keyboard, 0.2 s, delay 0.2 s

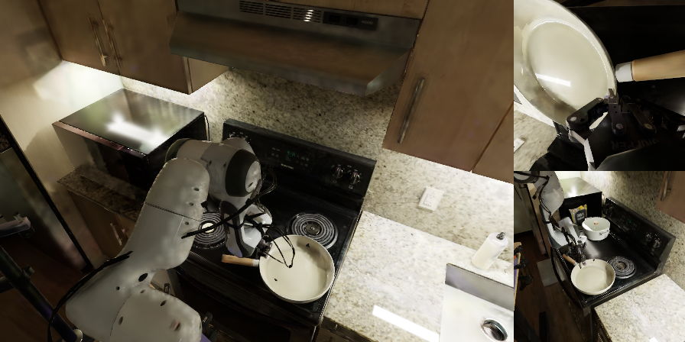R 29 1067 725, 38 93 2, -86 34 39, 9. Camera 1097, 0 65 76, 100 0 0

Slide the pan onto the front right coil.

> x9
